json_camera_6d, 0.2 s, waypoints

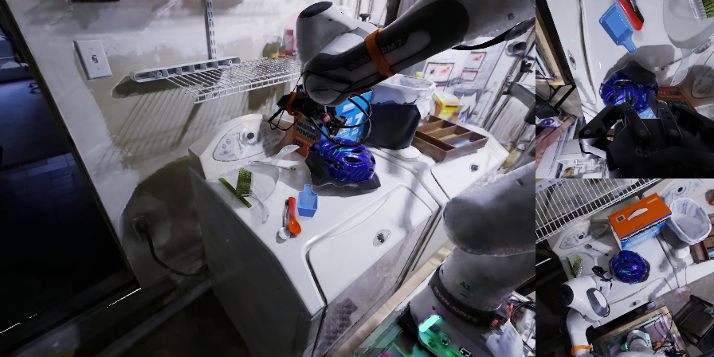R 168 -128 767, 23 57 79, -69 -48 55, 41. Camera 558, 1 -82 -58
{"arm": {"position": [0.168, -0.128, 0.767], "rotation": [-0.691, 0.665, -0.284, -0.686, -0.479, 0.548], "gripper": 0.041}}

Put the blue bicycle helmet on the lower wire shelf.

{"arm": {"position": [0.180, -0.146, 0.793], "rotation": [-0.781, 0.618, -0.093, -0.503, -0.533, 0.681], "gripper": 0.041}}
